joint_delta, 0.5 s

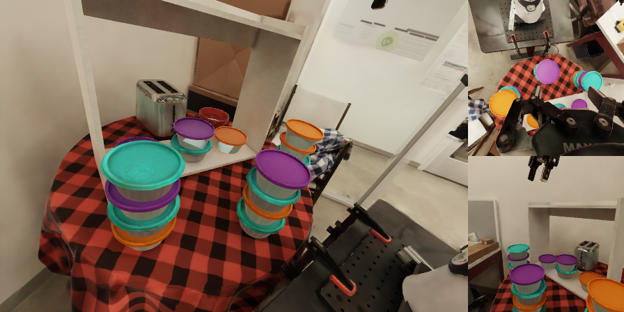R joints -2 -20 -6 -120 9 86 3, 387 -8 576, -22 24 -94, 20 96 20, 87. Camera 178 415 494, 57 -61 -56, -59 -77 24

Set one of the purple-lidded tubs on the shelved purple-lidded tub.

R491472467378536623458457
